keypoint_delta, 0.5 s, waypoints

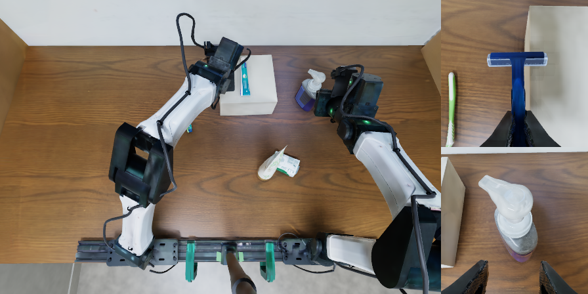R 309 616 374, 2 64 76, 100 0 -2, 38. L -11 650 448, -4 80 60, 100 0 6, 10. Camera 792, 0 95 32, 100 0 0

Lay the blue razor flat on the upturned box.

R500500500495500500504500500 L533491504491499502510499503
